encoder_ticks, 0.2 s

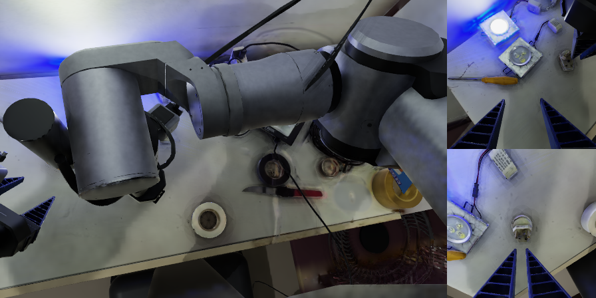R joints -67 -16 74 -100 -58 89 50, 216 56 64, 0 0 -100, -70 -71 0, 16. L joints 32 55 -9 -143 38 45 98, 223 199 94, 48 -41 -78, -66 -75 -1, 55. Camera 135 6 623, 20 -20 -96, -17 -97 17
1287,1868,2886,911,1385,3061,2616,16,2410,2671,1940,423,2485,2561,3157,55

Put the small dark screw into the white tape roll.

1288,1881,2913,920,1412,3059,2623,16,2410,2671,1940,423,2485,2561,3157,54
